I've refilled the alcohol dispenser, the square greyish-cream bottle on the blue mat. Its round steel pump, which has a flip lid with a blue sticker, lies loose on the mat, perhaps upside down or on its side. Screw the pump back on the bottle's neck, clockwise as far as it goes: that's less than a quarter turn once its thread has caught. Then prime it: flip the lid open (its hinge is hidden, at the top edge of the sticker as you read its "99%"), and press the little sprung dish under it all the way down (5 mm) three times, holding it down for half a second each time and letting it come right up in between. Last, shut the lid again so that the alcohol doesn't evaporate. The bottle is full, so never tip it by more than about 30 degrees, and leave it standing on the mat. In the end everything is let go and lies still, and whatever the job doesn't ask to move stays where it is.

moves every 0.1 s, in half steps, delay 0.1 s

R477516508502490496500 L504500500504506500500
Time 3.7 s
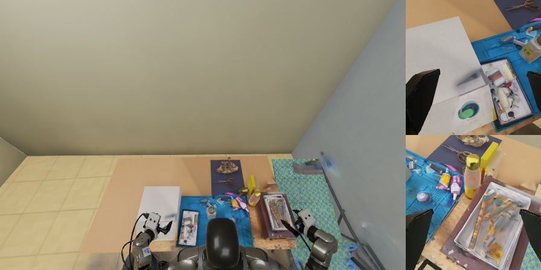C549 R600713308457557570586501552082e595705244 L451717305534558574592495461082e441714242

R452534518503482490500 L510502499508512501500
R434546525503474486500 L512504501510516501500
R449532516501480492500 L506504500506510502500
R451532514501478492500e498500496 L508504501506512502500
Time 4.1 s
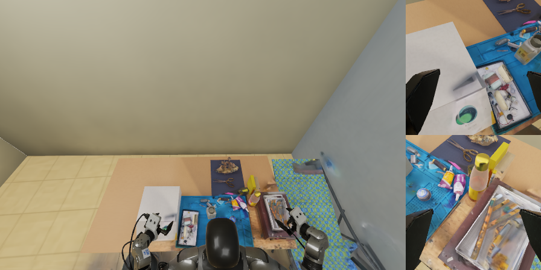C549 R595717310455558567582497558082e595708244 L452717305539554575590495456082e442715240

R444538518503476488500e500500500 L510504501508516503500
R436540521503472488500 L510504501510516503500
R432540521505468486495 L514506501510518503500
R432546521503468482495 L518506501512520503500
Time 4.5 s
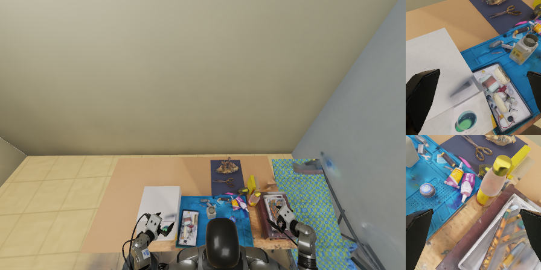C549 R586724313451561562573491567082e595709244 L454718305546550573586497449082e443717239

R445538516503474484500 L516506501510518503500
R447540514502472480500 L518508501512520503500
R443544516502468478500 L522512502512522503500
R455532511501474484500 L516510501510516503500
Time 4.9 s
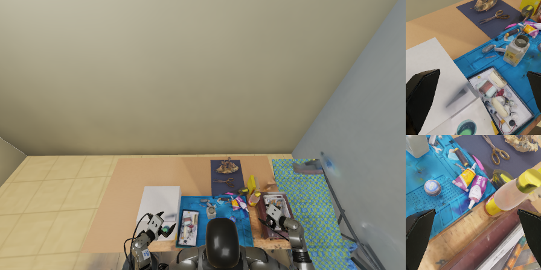C549 R576731316447565554560484578078e596710247 L457719305554545571580500440082e444720238

R457534509501474484500 L520512502510518503500
R453538511502472478500 L524514502512522501500
R445544512500464472495 L534520503514526501500
R447546508500464472495 L538524503514528501500
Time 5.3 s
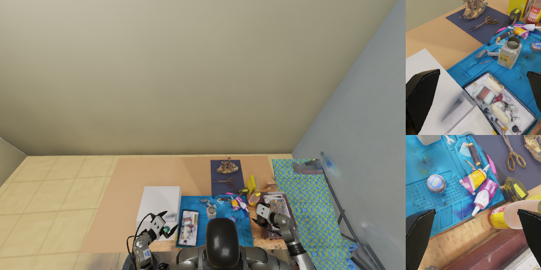C549 R568737319447571546544477587078e597708253 L460720305562539568573504432082e446724239

R451544506498464474500 L546532505514528499500
R454542505498464474500 L552536506514528499500e512526503
R460540501496466474500 L560546509512526497500e518528501
R464542495494468473500 L565552511512524495500
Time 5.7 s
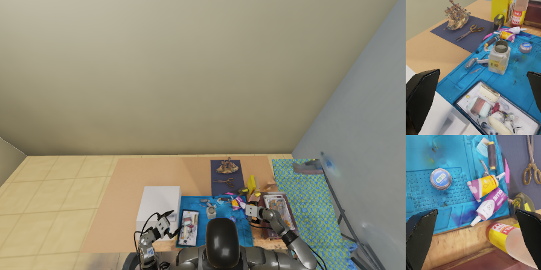C549 R558744322453581534514469594074e598700264 L468726306574531560560509421082e448730240

R479534490491482485500 L548536508508516497500
R483544483487482483500 L548538508506512498500
R485548481486478477500 L553546510504510496500
R486526495496480480500 L543534509504508498500
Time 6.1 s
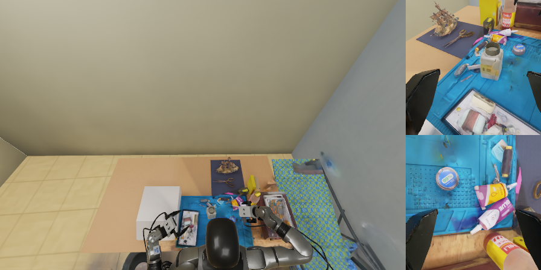C549 R552748322457587525496471596074e597699273 L476733308579525555555510417082e452735240

R495530492494480475500 L545538509504506498500
R490528493494476471500 L551544512504504496500
R488516499498480480500 L543534509
R494520496496480476500 L545538509502500498500
